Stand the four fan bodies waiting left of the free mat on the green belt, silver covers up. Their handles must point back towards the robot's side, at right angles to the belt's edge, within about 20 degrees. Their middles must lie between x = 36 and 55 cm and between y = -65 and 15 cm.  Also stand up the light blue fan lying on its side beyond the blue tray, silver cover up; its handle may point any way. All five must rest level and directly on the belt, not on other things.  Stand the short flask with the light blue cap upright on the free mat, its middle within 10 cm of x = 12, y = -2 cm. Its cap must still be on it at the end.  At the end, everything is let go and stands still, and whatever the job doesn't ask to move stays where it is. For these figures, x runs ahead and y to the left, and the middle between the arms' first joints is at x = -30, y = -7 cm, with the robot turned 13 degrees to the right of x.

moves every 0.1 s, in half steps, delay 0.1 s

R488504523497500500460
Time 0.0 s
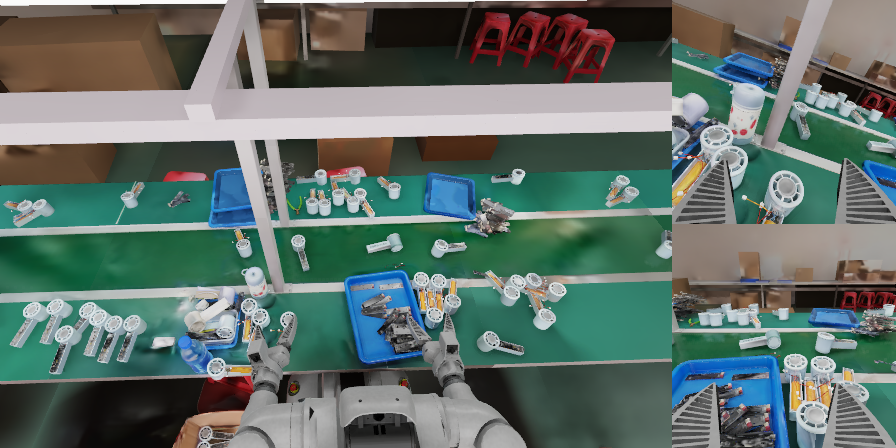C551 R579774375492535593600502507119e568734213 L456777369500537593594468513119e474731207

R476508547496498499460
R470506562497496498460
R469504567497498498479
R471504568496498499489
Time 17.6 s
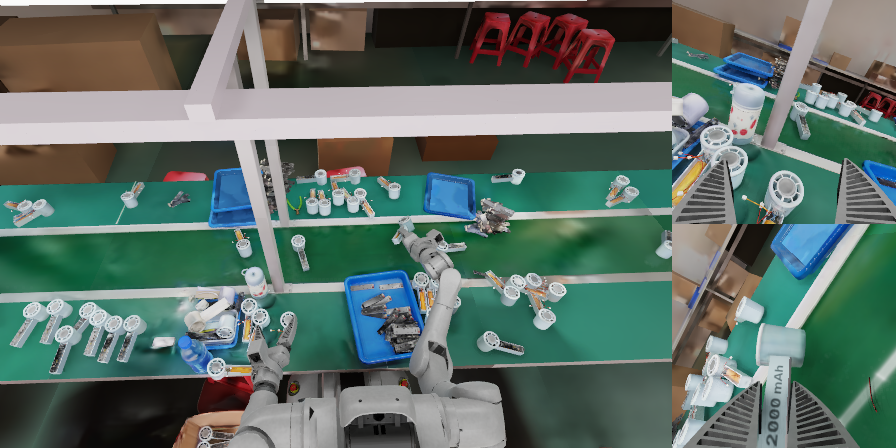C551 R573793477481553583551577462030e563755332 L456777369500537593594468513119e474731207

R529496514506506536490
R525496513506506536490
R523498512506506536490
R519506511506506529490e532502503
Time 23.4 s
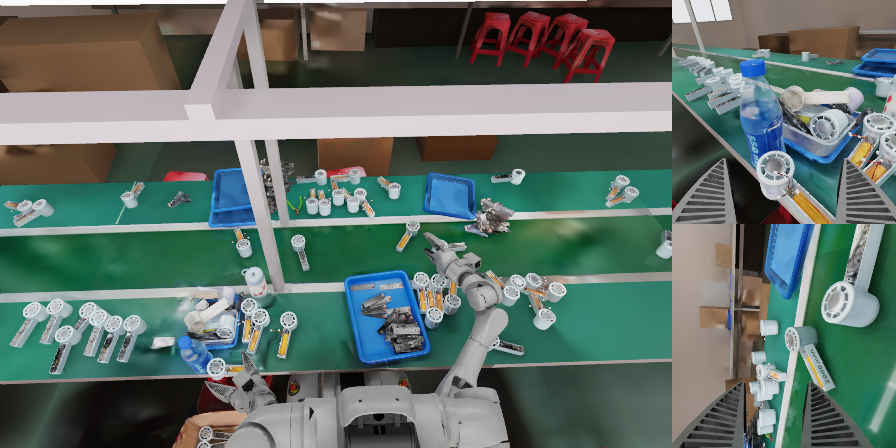C551 R591774452469537588513593466064e579768313 L417785334433544560569507572119e469721202

R496498502e531508478 L493502493498496503500
R496498502e539508474 L495502494
R508506499 L493502493499496502500
L495502494
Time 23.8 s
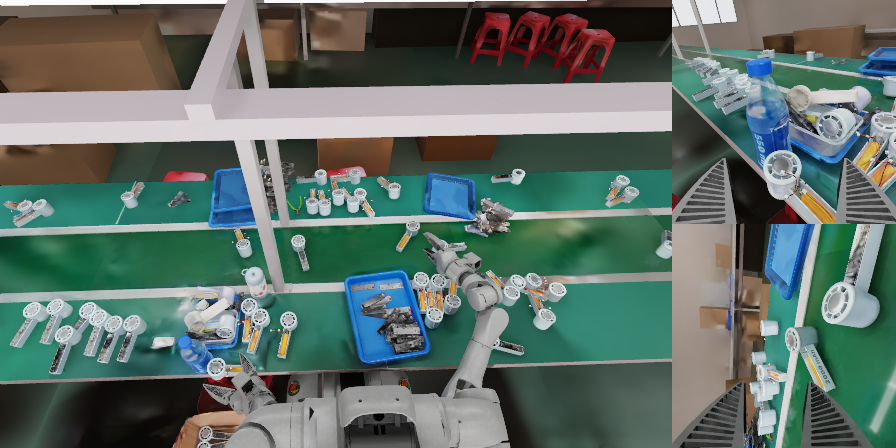C551 R591774452469537588513593466064e582769310 L415785332431543558567509574119e469722202

R494498501
R496500499e523504485
Re520504485
R506502499
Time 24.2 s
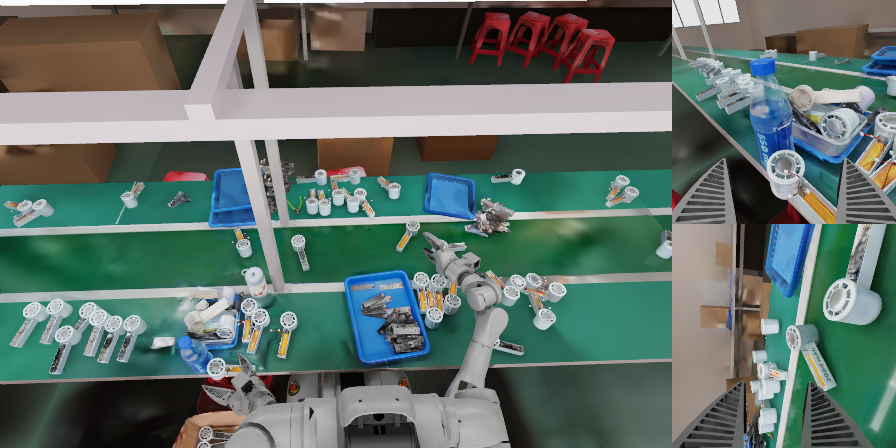C551 R590774452469537588513593466064e584770309 L415785332430543557566509574119e470722202

hold
hold
hold
hold
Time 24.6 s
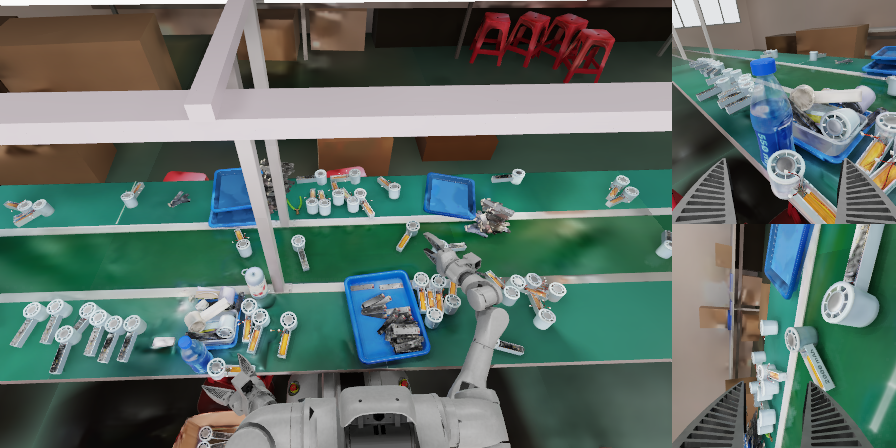C551 R591774452469537588513593466064e585770309 L415785332430543557566509574119e470722202

hold
hold
hold
L486520509500500500466
L473540517500500500466
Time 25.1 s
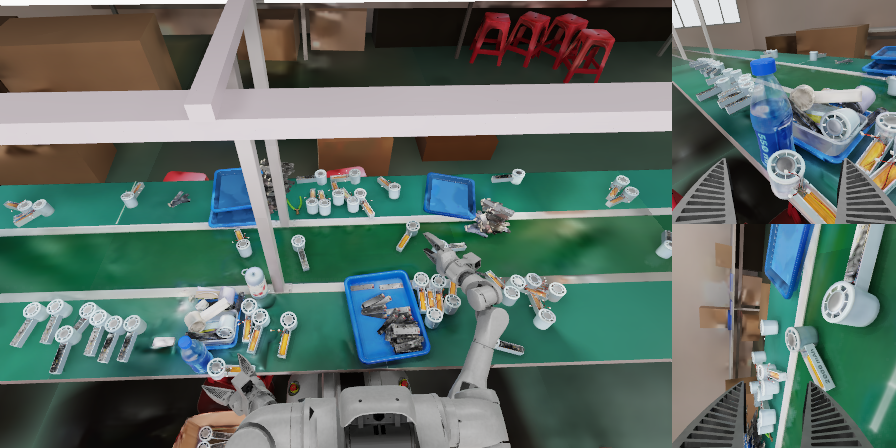C551 R591774452469537588513593466064e585770308 L414786332430543557566510574109e470723203

L475542521501500498485
L479534522
L488520513e481526513
L492518511e476522510
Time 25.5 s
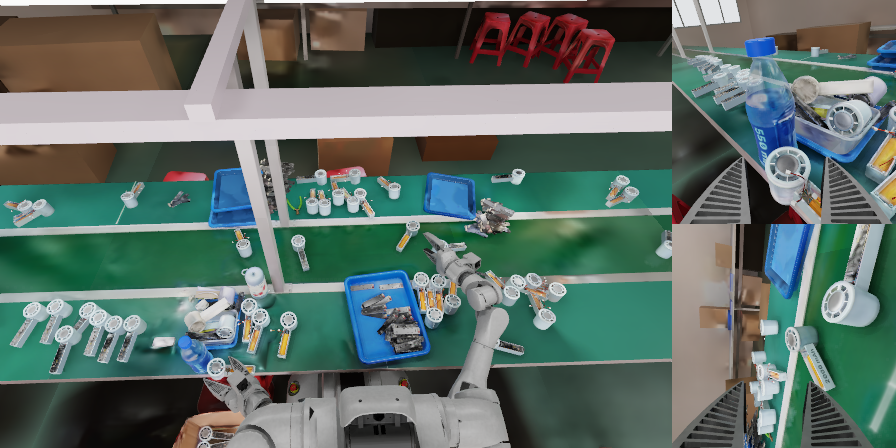C551 R591774452469537588513593466064e585770308 L409793335430543557566510575083e470730206

L488518513
L488518513
L496512509
L497510508
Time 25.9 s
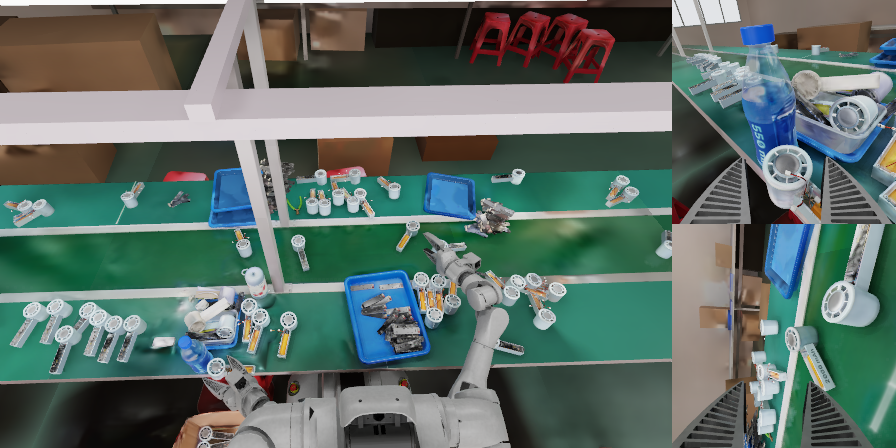C551 R591774452469537588513593466064e585770308 L407797337430543557566510575083e467733207

L495510506
L495510506
L495510506e485510507
L495510506e484510506
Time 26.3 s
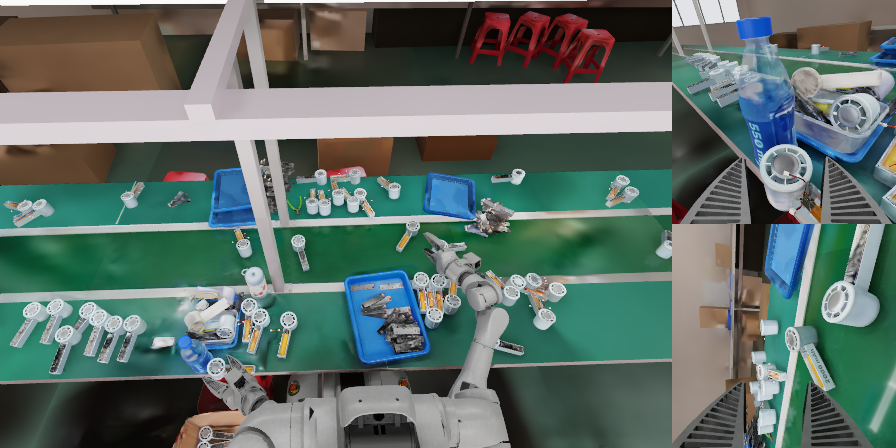C551 R591774452469537588513593466064e585770308 L406798338430543557566509575083e466735208

L495508506
L495508504
L498504503
hold
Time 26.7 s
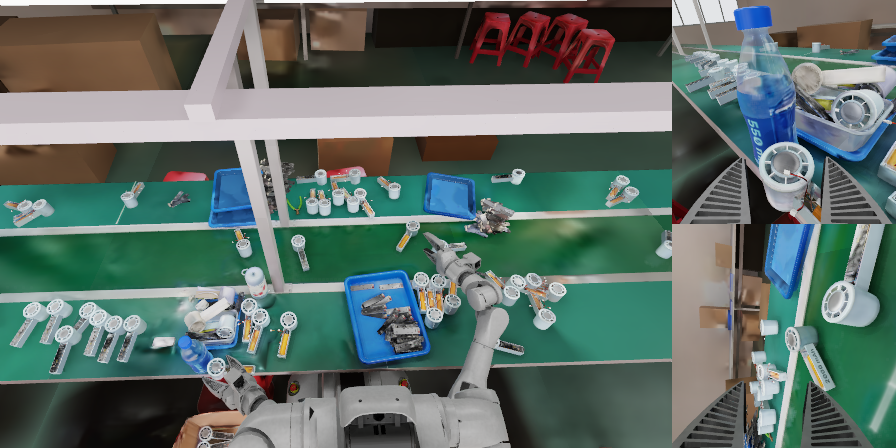C551 R591774452469537588513593466064e585770308 L405800338430543557566510575083e465736209

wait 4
L499500502500500500492
L500500500500500500492
L500500500500500500484
L500500500500500500484
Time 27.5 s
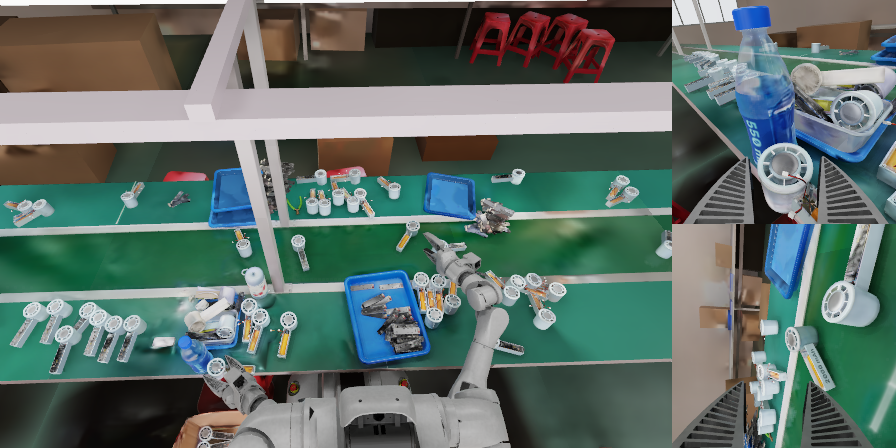C551 R591774452469537588513593466064e585770308 L405800339430543557566509574071e465737209

L500502500500500500484
L500502500500500500484
L500500500500500500492
L500500500500500500492
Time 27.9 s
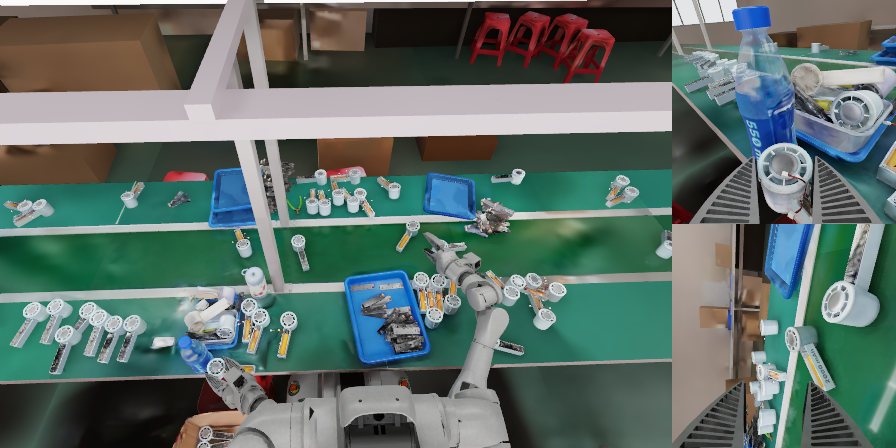C551 R591774452469537588513593466064e585770308 L405800339430543557566509574060e465736209

L504480498500500500492
L509458494
L510444493
L509442491
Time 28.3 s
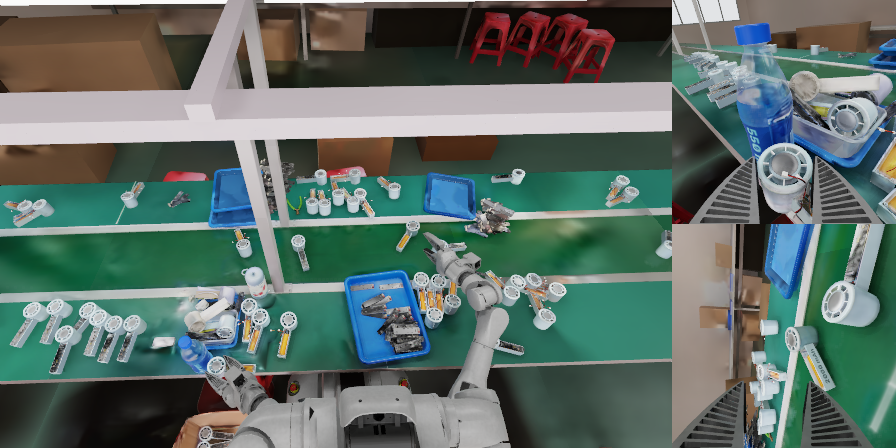C551 R591774452469537588513593466064e585770308 L406795339430543557566509574060e465735208

L503464492
L498486496
L497496498
L498494499
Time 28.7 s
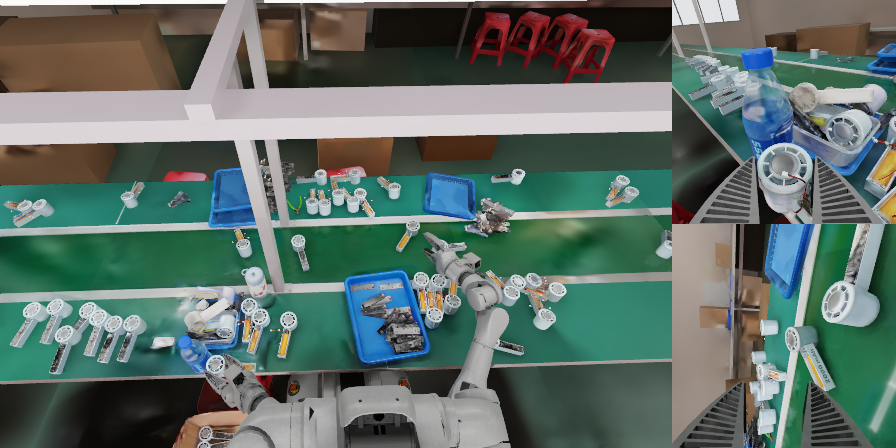C551 R591774452469537588513593466064e585770308 L407790338430544557566509574060e465732207

L498494499
L498494499
hold
hold
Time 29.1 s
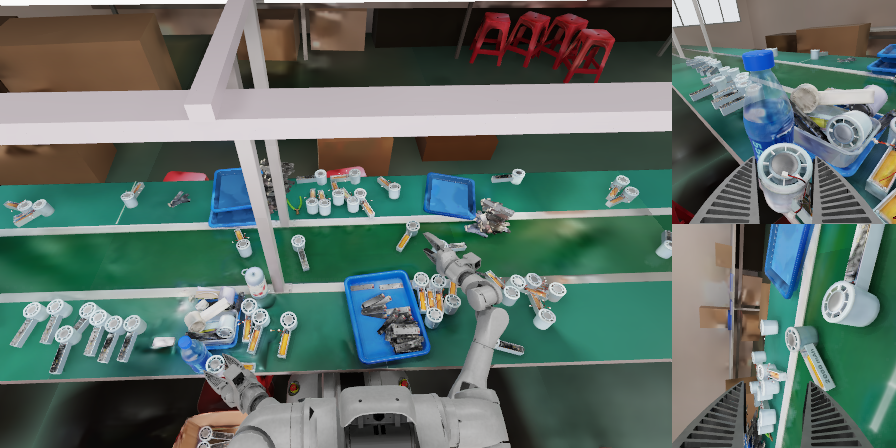C551 R591774452469537588513593466064e585770308 L407789338430543557566509574060e465732207

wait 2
L520494517500506500490
L543488533500512500490
L553484543500516500490
L552482545500516500490e505520511
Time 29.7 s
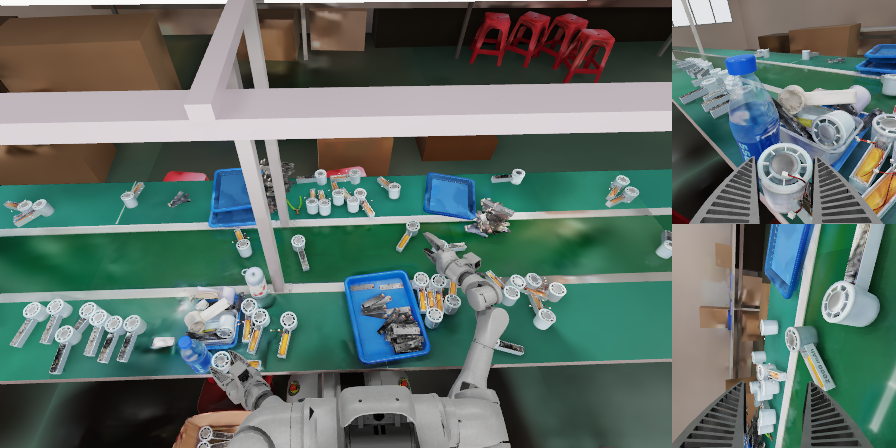C551 R591774452469537588513593466064e585770308 L413788342433544560570509571060e464733207

L552482547500516500490e511522513
L552484545500514500490
L552484547502514501490
L552484547503516500490
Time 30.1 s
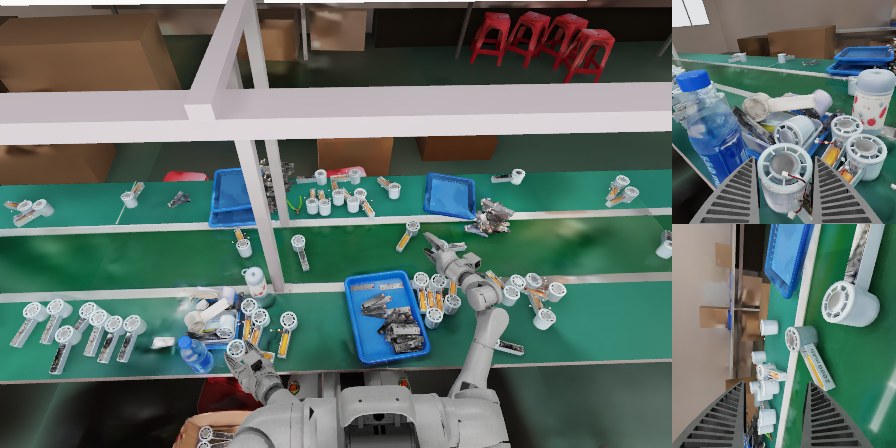C551 R591774452469537588513593466064e585770308 L424785350440544567578510562060e464738210

L551484549501516498490e504530522
L553484550500516500490e507536527
L551486549502514501490
L550484551503516500490
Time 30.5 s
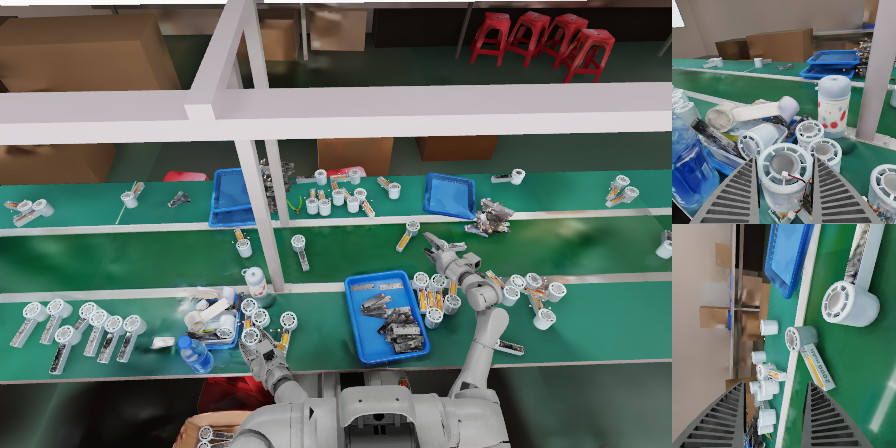C551 R591774452469537588513593466064e585770308 L435782359448544573584510553060e463744215

L551486552501516498490
L551486552500516500490
L552486555502516501490
L552484555503516500490
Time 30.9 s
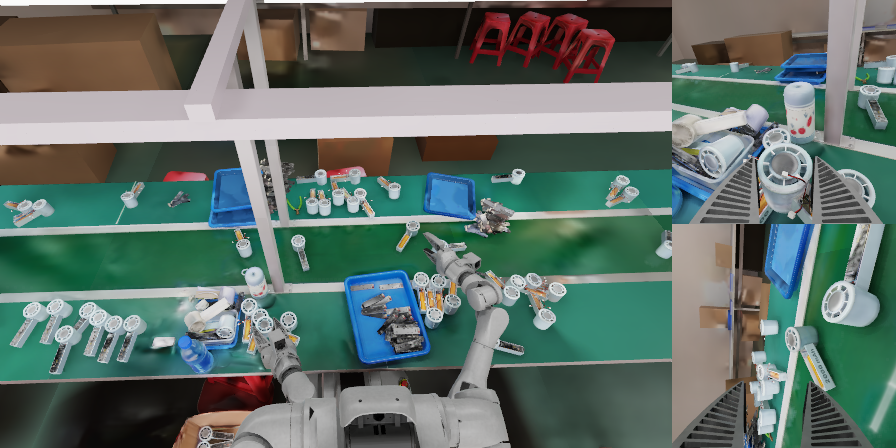C551 R591774452469537588513593466064e585770308 L445781369457544579589510544060e462753223

L552488555503516500490
L549488555502516501490
L551490556502516501490
L551490556502516501490e511536560
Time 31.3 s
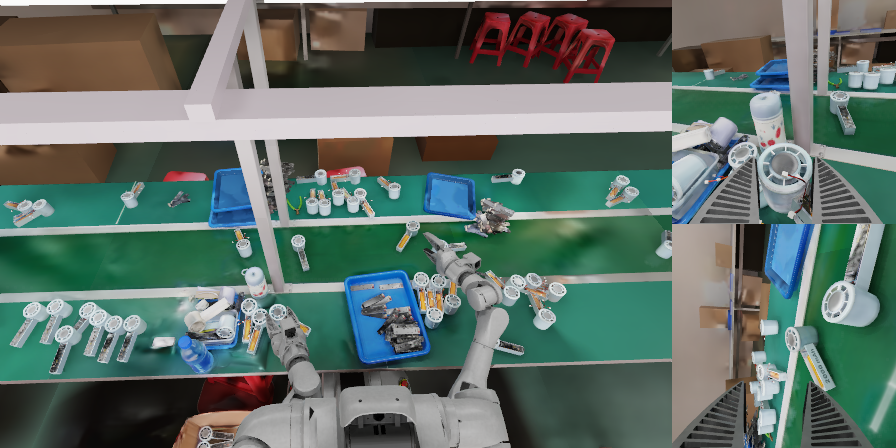C551 R591774452469537588513593466064e585770308 L455778379466544583594510534060e462761233

L551492556500516500490e513534561
L549494555501516498490
L548492557501516498490
L550494558500516500490
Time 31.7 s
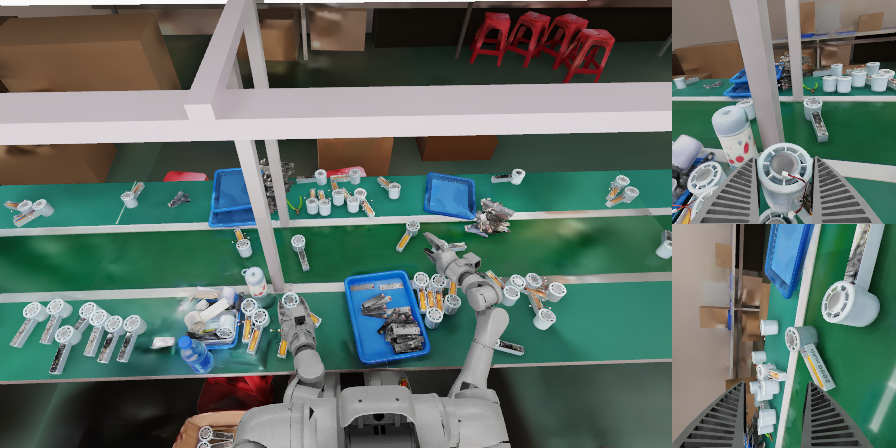C551 R591774452469537588513593466064e585770308 L465777389475544587597510523060e463767245

L548492559501516498490
L550494561501516498490
L548494559503516500490
L548494559503516500490
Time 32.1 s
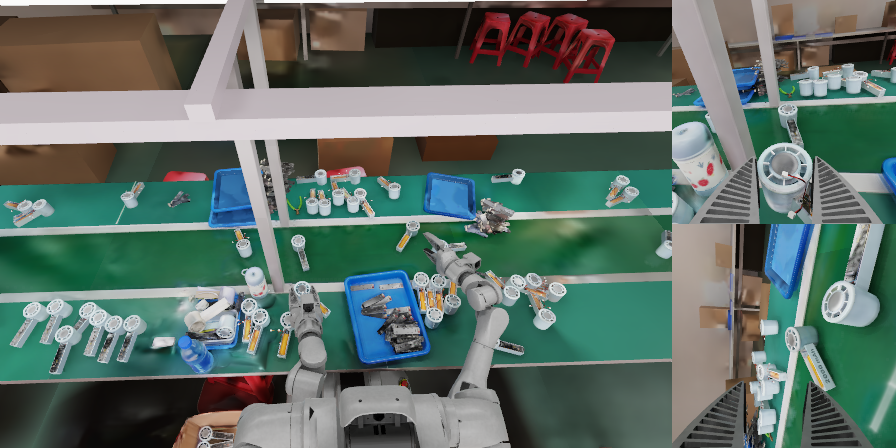C551 R591774452469537588513593466064e585770308 L475777400485544589599510512060e462772259

L547496558500516500490e502512566
L546498560500516500490
L543496560500514500490
L546496560500516500490
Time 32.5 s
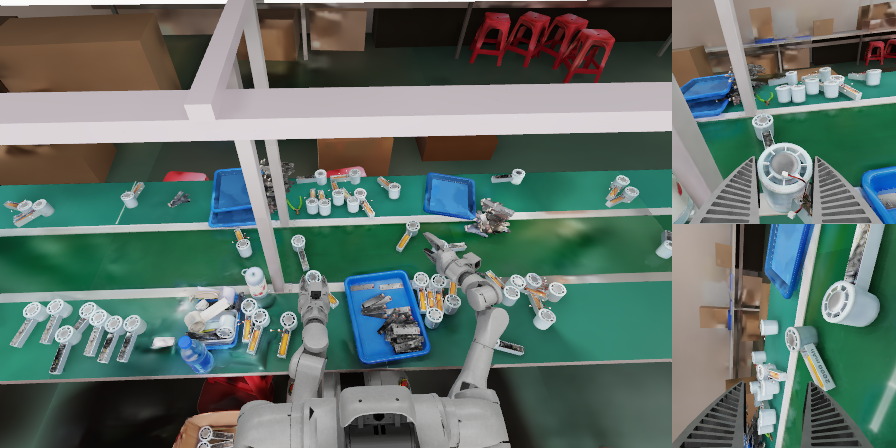C551 R591774452469537588513593466064e585770308 L484777411495544590600510500060e462774271

L547496561501516498490
L543498560501516498490
L546498560501518498490
L546496560502518501490
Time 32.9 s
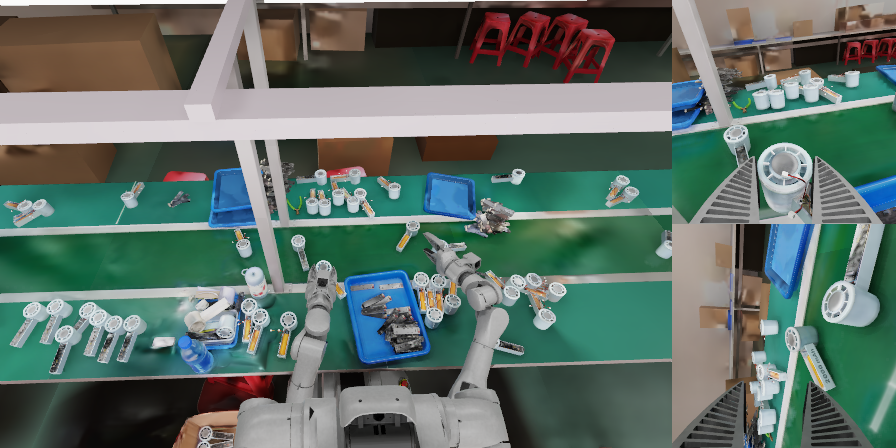C551 R591774452469537588513593466064e585770308 L493778423506544590599509489060e460774283

L546496560502518501490
L544496561503518500490
L543498560503518500490
L544500559500518500490
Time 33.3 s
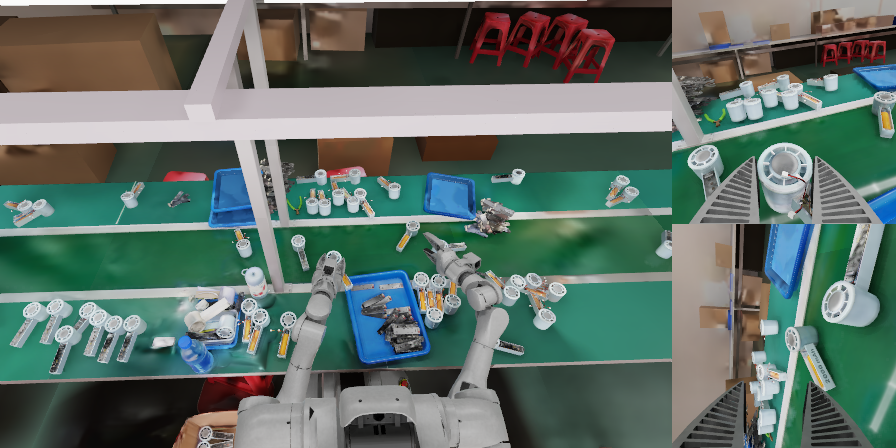C551 R591774452469537588513593466064e585770308 L503778434517544588597509476060e456772295

L544498559500520500490
L546496560503522500490
L543500560503518500490
L542502558500514500490
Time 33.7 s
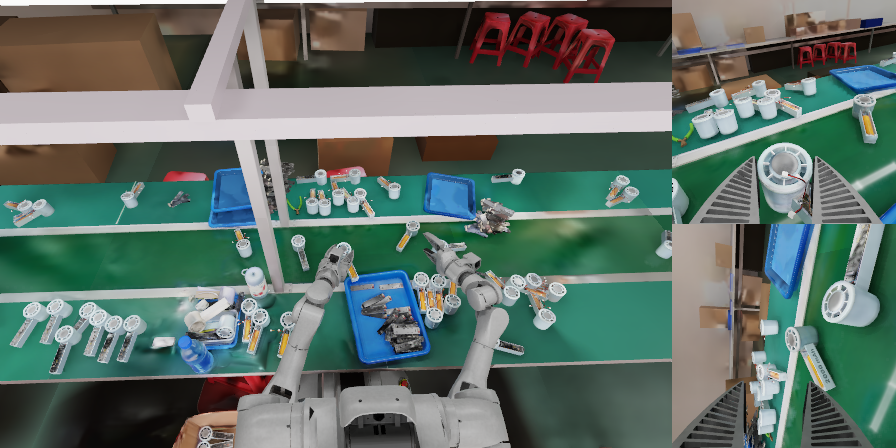C551 R591774452469537588513593466064e585770308 L512780445530544585592509463060e452768306

L549502555500514500490
L549500555503512500490
L548504554501510498490
L551506552501512498490
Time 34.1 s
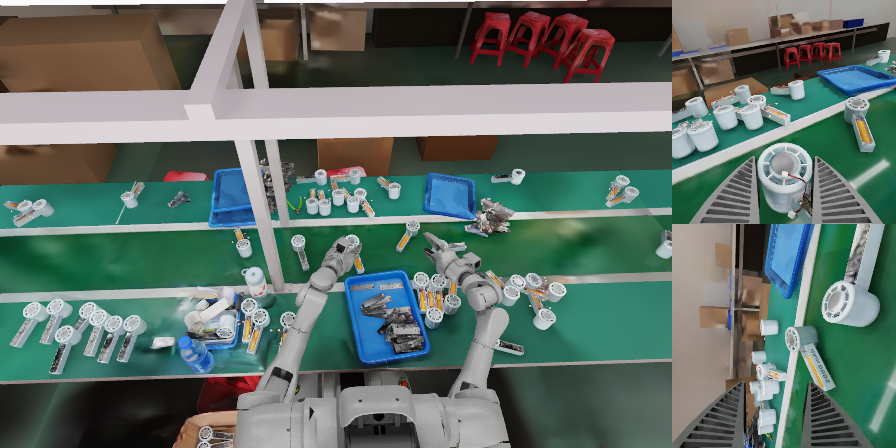C551 R591774452469537588513593466064e585770308 L521782456536544582589510455060e451763316

L554508551501514498490
L554510548501514498490
L555512547501514498490e518470547
L556514545501516498490
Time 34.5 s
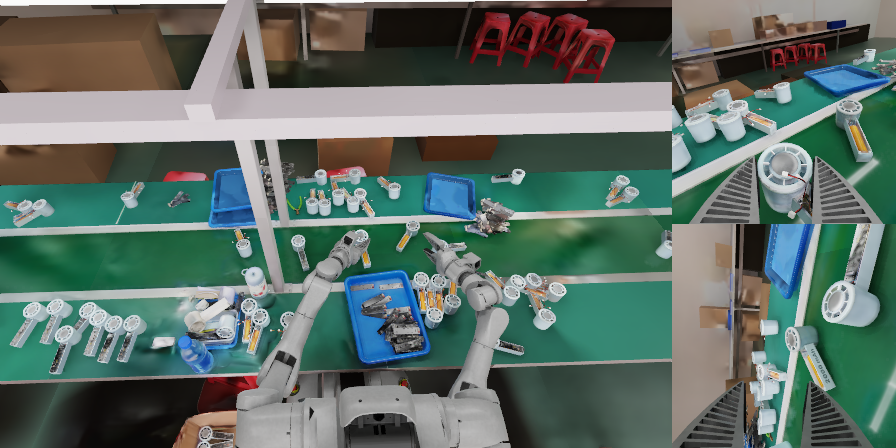C551 R591774452469537588513593466064e585770308 L531786465544544578584510447060e453758326

L556518542501516498490
L547518541501514498490
L533508526501510498490
L523510519501506498490
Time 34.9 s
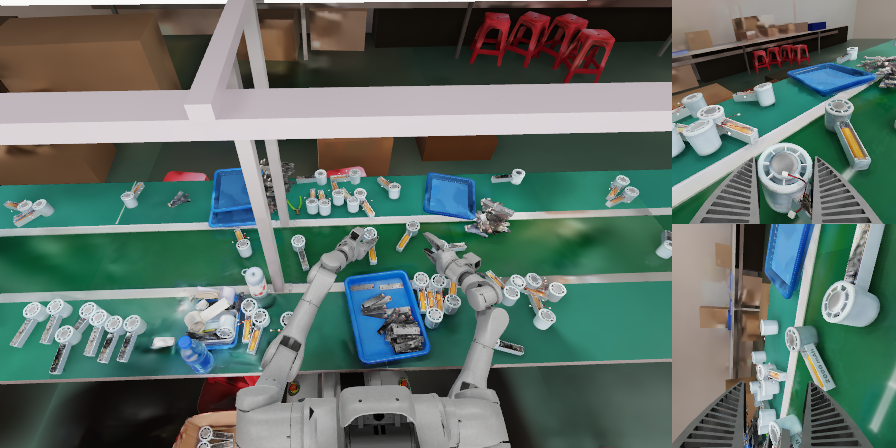C551 R591774452469537588513593466064e585770308 L540791472552544574579510439060e456751334

L522520514
L520522510498504499490
L515508506
L509506504
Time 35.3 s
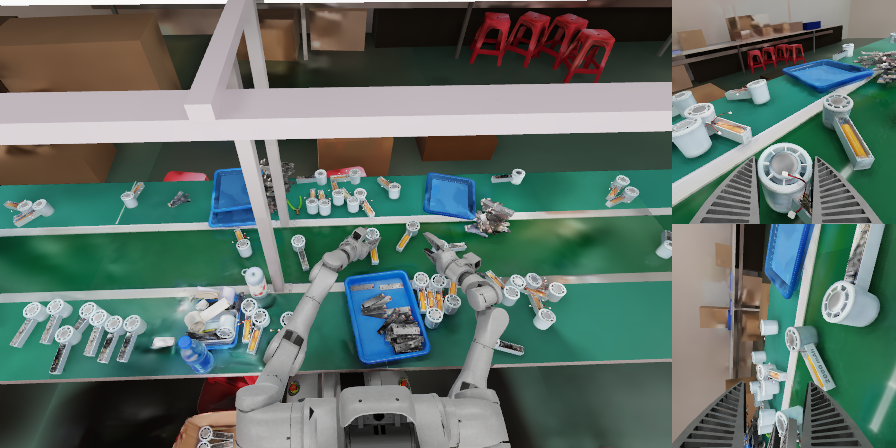C551 R591774452469537588513593466064e585770308 L543796475553544572577510437060e458749337

L509510501
L507512500
L509508501
L506506502
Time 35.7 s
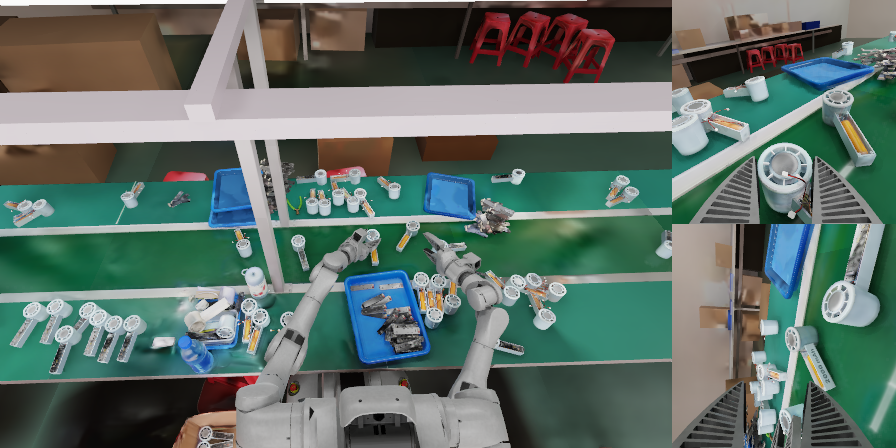C551 R591774452469537588513593466064e585770308 L543799475554544572577510437060e459748338

L506504502
L506504502
L506504502
L505502503
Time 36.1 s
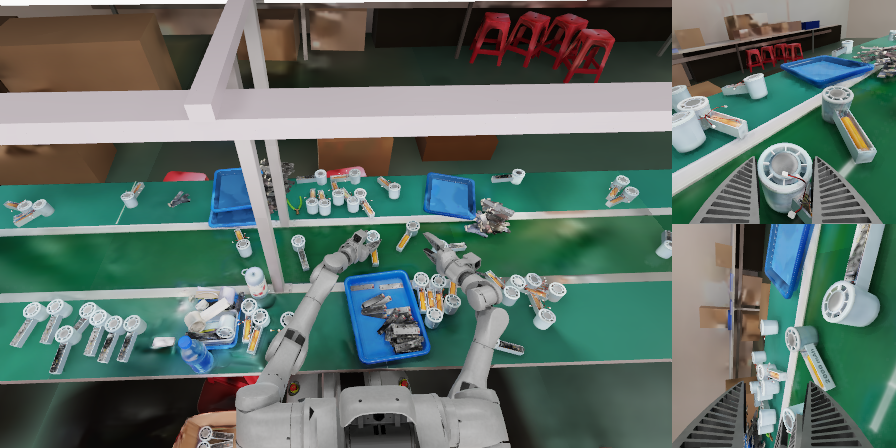C551 R591774452469537588513593466064e585770308 L543801475554544572577510437060e459748338

L504498501
hold
hold
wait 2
L503498500501502498514
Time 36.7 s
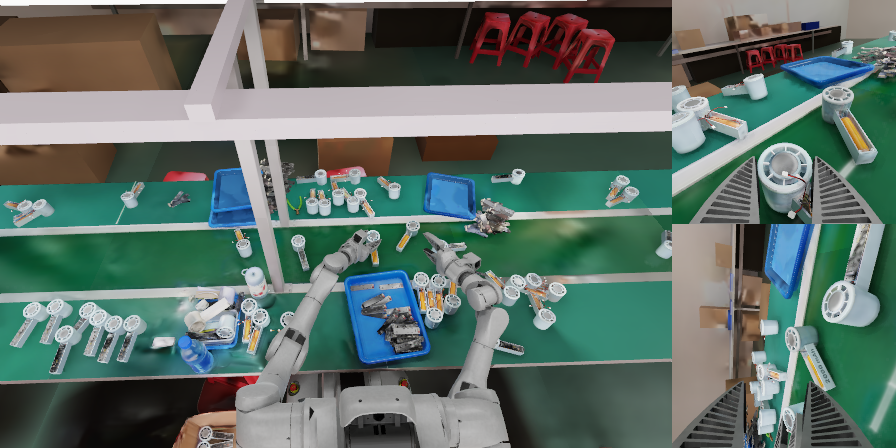C551 R591774452469537588513593466064e585770308 L544801475554544572577510437060e459748338

L503500500501502498514
L500502500500500500511
hold
hold
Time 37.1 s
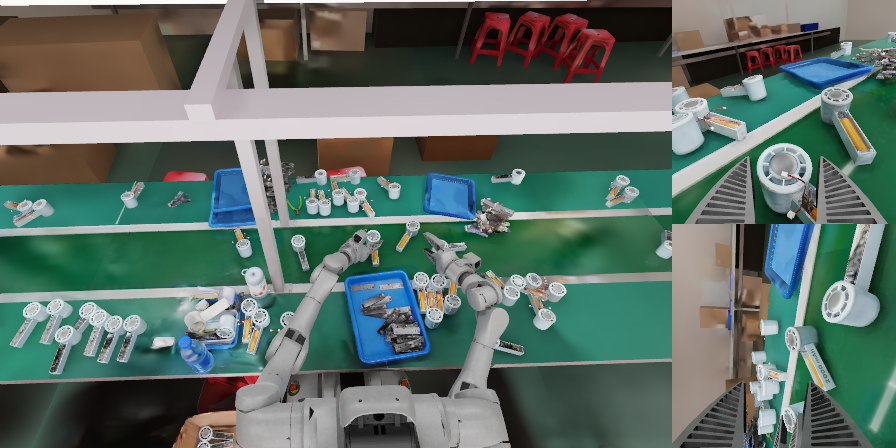C551 R591774452469537588513593466064e585770308 L544801475554543572577510436072e459748338

hold
hold
L491474489
L483450476
L471454462
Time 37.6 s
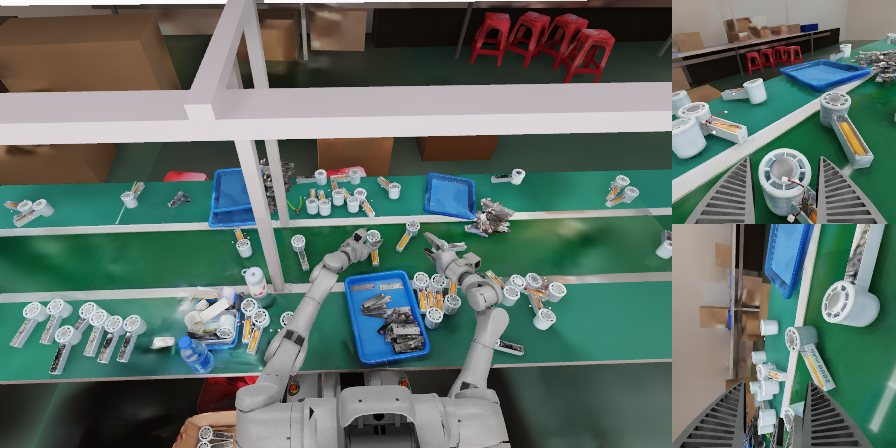C551 R591774452469537588513593466064e585770308 L543796474554543572576510436072e458749337

L464464454497498500500
L457482447496494499500
L455494443496492499500
L454506440497494500500
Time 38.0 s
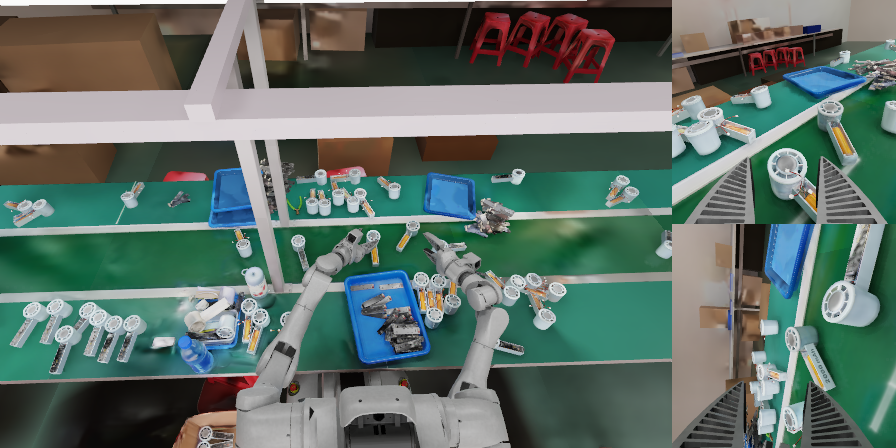C551 R591774452469537588513593466064e585770308 L537788465553543573578509438072e452755329

L453506439497494500500
L451508438496492499500
L453506439496492499500
L454504440496492499500
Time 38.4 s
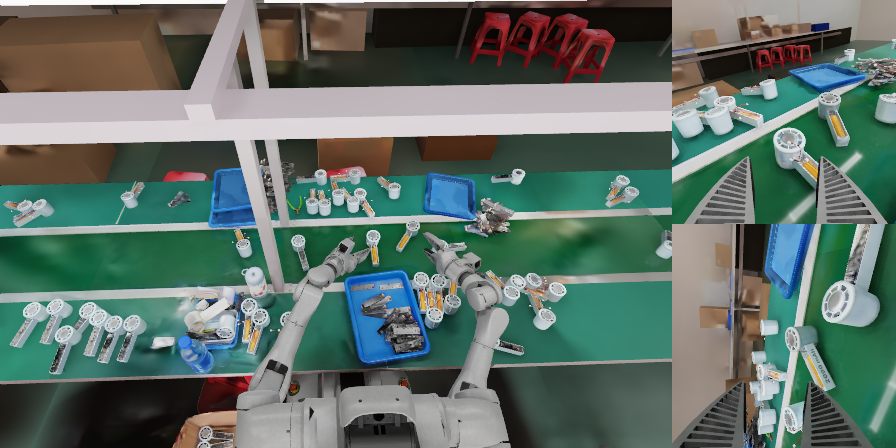C551 R591774452469537588513593466064e585770308 L528787454550544575581508442072e447761318

L454502440496490499500
L456502439496492499500
L457502437497492500500
L454504437497492500500
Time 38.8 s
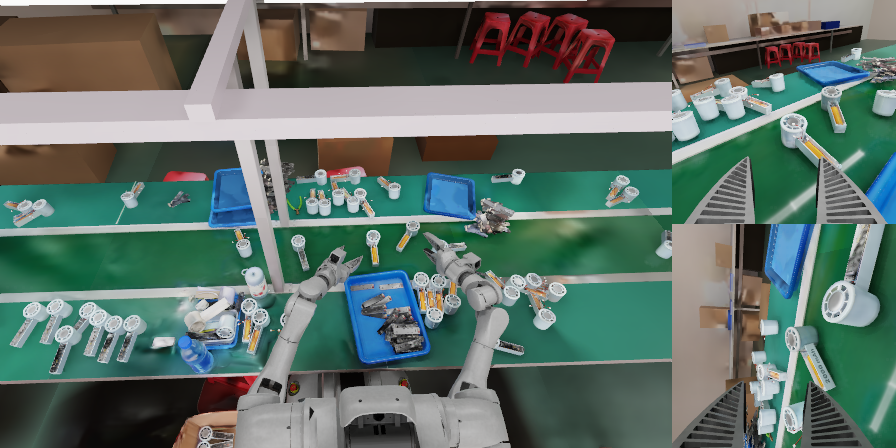C551 R591774452469537588513593466064e585770308 L519786442545545577584506447072e443766306

L454504437496492499500
L453504439496492499500
L456504439497494500500
L456508439497494500500
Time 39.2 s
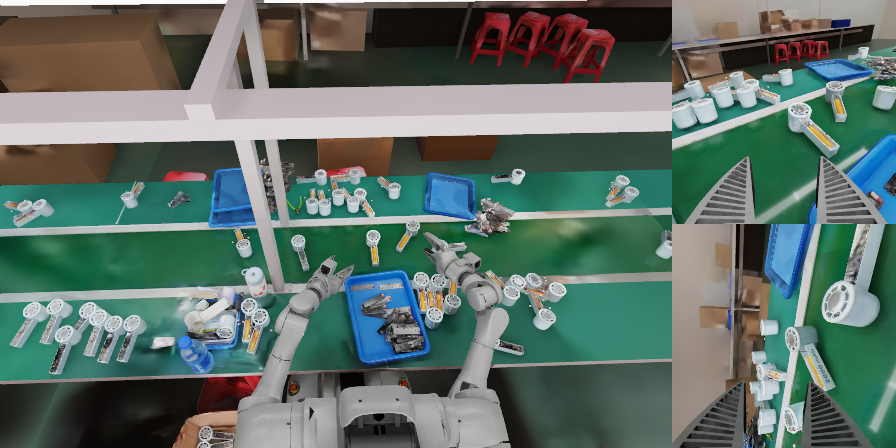C551 R591774452469537588513593466064e585770308 L509785431541546579587505451072e441768294

L457510437496494499500
L457510437496494499500
L457510437497494500500
L459510436496494499500
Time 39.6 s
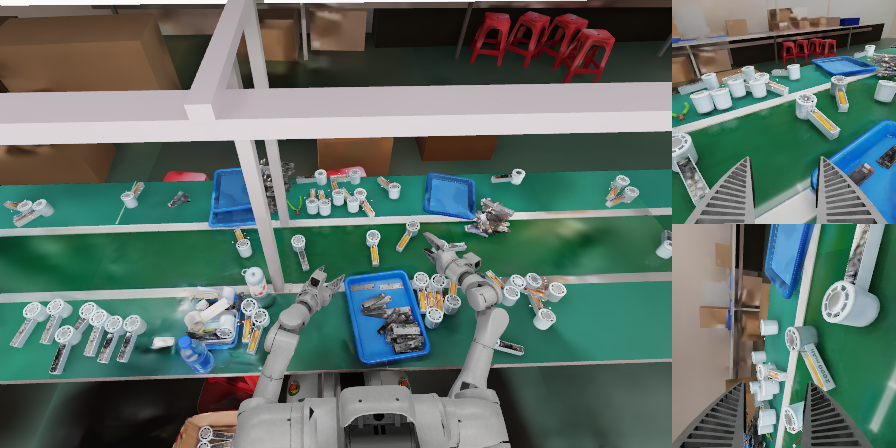C551 R590774452469537588513593466064e585770308 L500785419538546580589504455072e438769281

L461510435496494499500
L459510436496492499500
L459512436496490499500
L459512436496490499500
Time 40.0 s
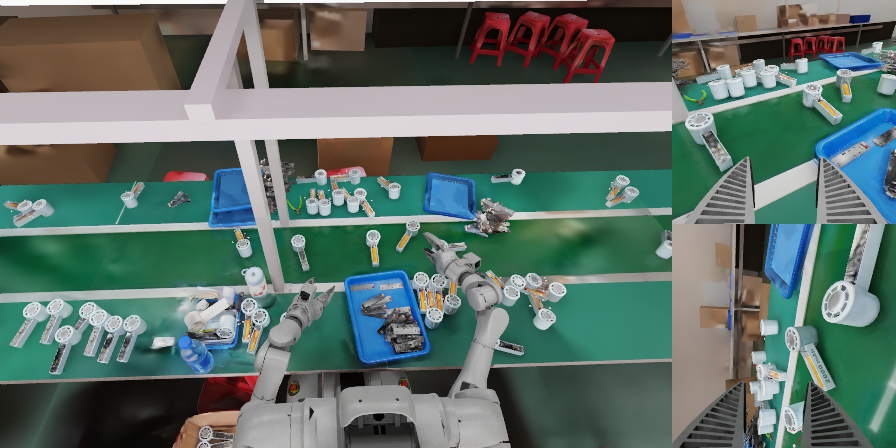C551 R590774452469537588513593466064e585770308 L492785407534548581592503460072e437768266

L457510437496492499500
L456510439496492499500
L461512438497492498500
L462512436497492498500
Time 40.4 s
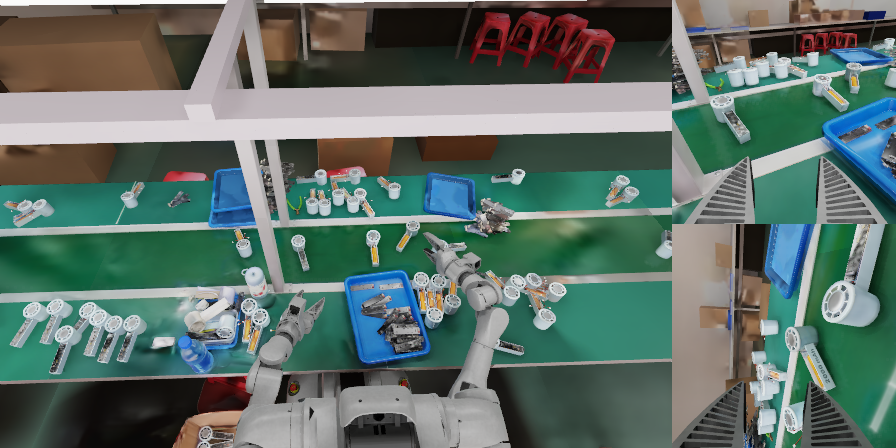C551 R590774452469537588513593466064e585770308 L482786396528549582594502466072e437763250

L461512435496492499500
L461512435496492499500
L459512436495492497500
L459514436495492497500
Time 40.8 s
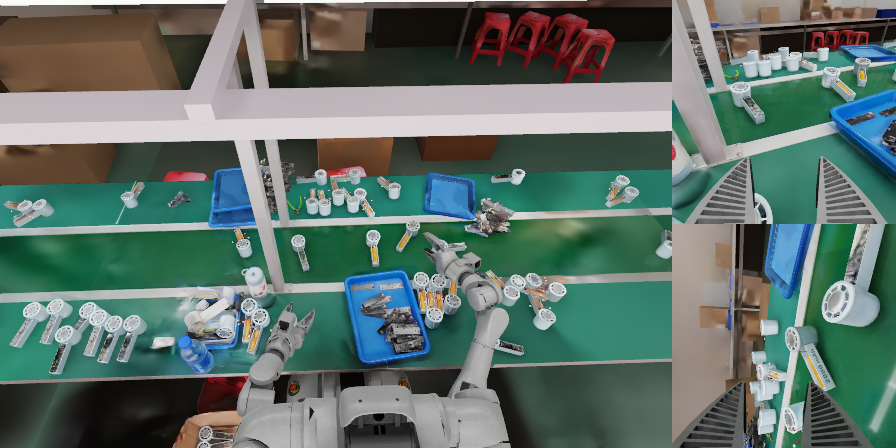C551 R590774452469537588513593466064e585770308 L474788384524550583596501471072e439755233

L459514436496492499500
L478510459e506454450
L481508464497496498500
L472506463498496499500
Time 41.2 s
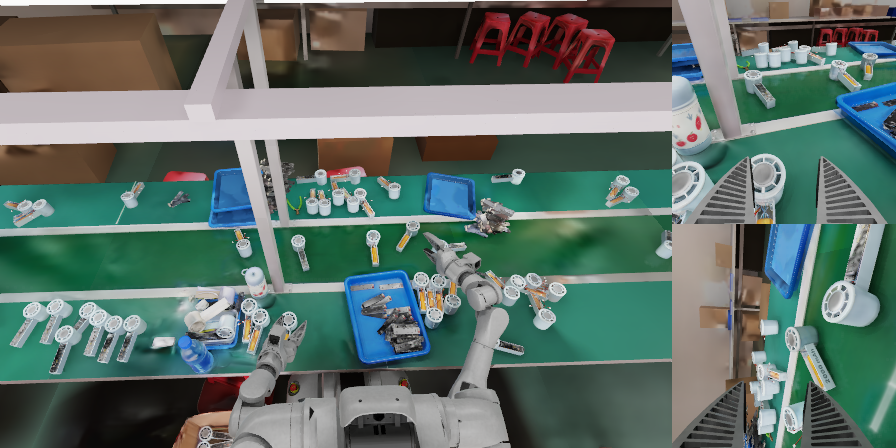C551 R590774452469537588513593466064e585770308 L467789374521552583597500476072e443745220

L475508460497494500500
L486508475
L484504481
L480502480
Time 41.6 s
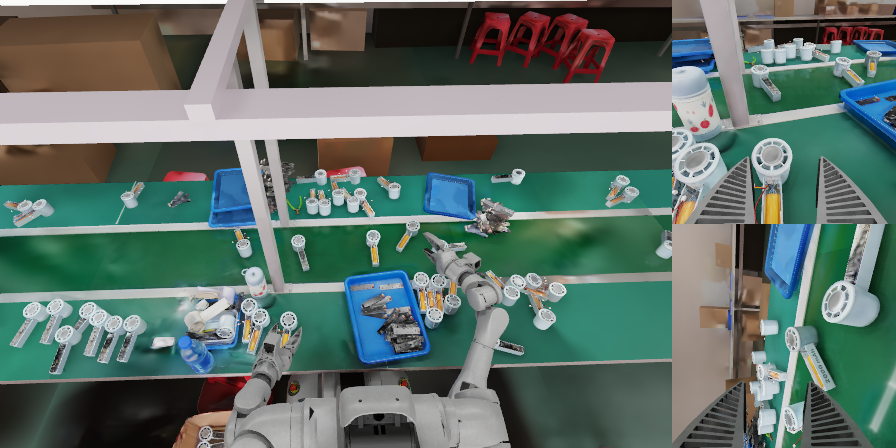C551 R590774452469537588513593466064e585770308 L463790368519552583598499478072e445738213

L485506480498496499500
L488508482
L489506485e497478488
L489504487e493478490
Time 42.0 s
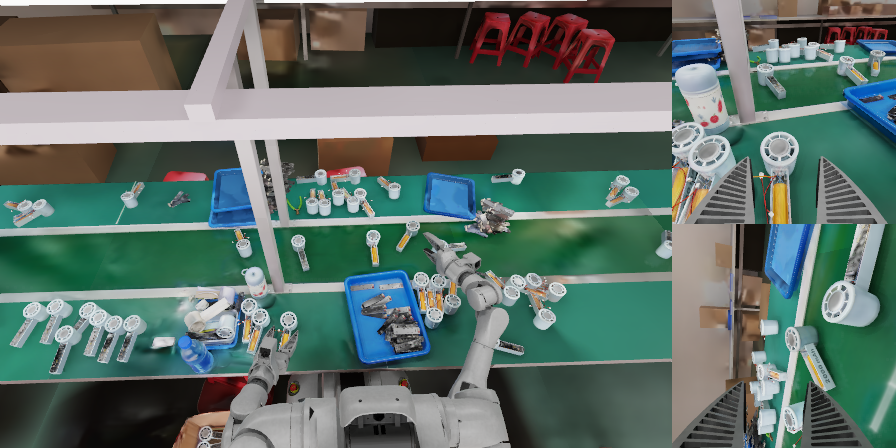C551 R590774452469537588513593466064e585770308 L461790365518552583598499480072e447734210

L489506487
L491506489
L494506488497498500500
L493506490
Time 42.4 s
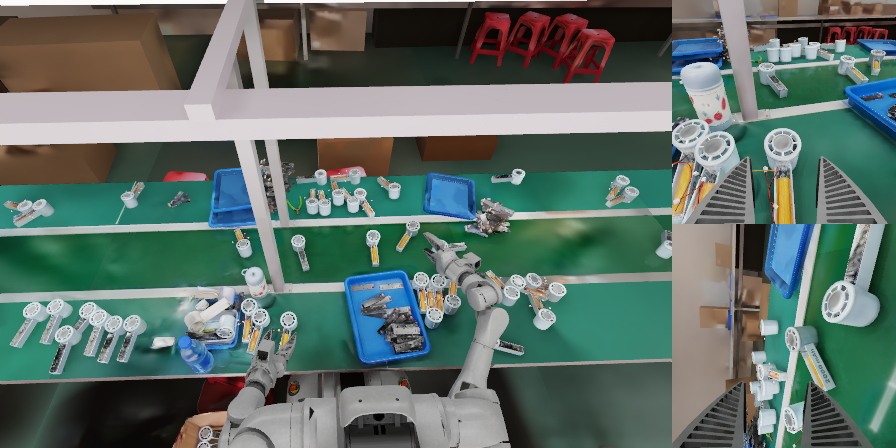C551 R590774452469537588513593466064e585770308 L459790363517553583598499480072e446731208

L495504494
L497502498
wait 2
L500522507500498500492
L502542518500498500492
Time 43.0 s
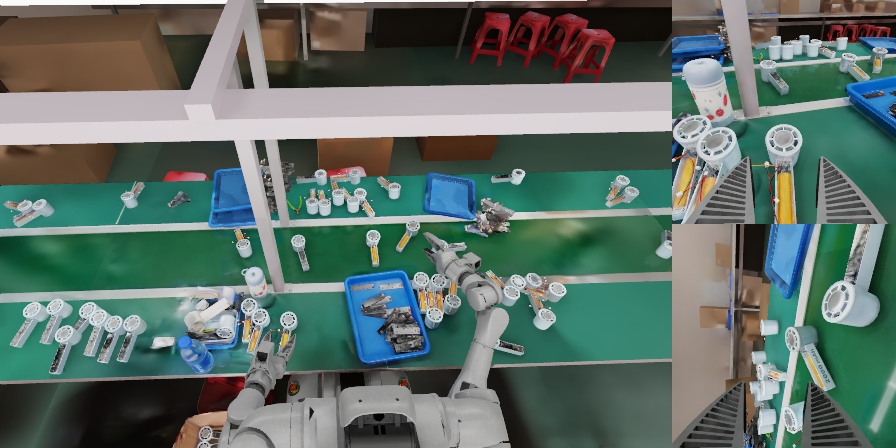C551 R590774452469537588513593466064e585770308 L459792363517553583598499481070e447731208

L501548523502498501484
L499540522502498501489
L498526513
L499520512
